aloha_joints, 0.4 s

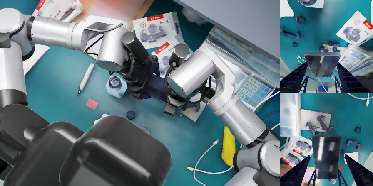R joints -79 -34 58 -97 -77 96 66, 347 -21 184, 0 0 -100, -98 -18 0, 90. L joints -58 58 -52 -117 78 70 -78, 337 54 167, 6 -36 -93, 98 18 -1, 74. Camera 87 -59 1286, 18 12 -98, 55 -84 0
[-1.014, 1.016, -0.905, -2.041, 1.367, 1.218, -1.367, 0.71, -1.382, -0.601, 1.004, -1.692, -1.345, 1.668, 1.157, 0.87]

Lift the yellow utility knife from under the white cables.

[-0.902, 1.273, -0.804, -2.010, 1.700, 1.249, -0.721, 0.32, -1.344, -0.779, 1.059, -1.736, -1.411, 1.582, 0.630, 0.81]
